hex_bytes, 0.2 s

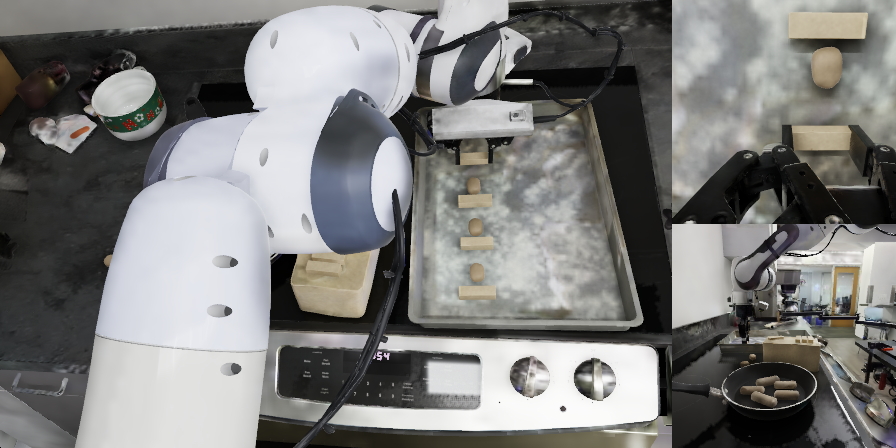R 76 848 729, 0 100 0, -100 0 8, 47. Camera 872, -14 80 59, 99 17 0

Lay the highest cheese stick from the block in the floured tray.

7F77FC7F67FD7FF7EE4F3
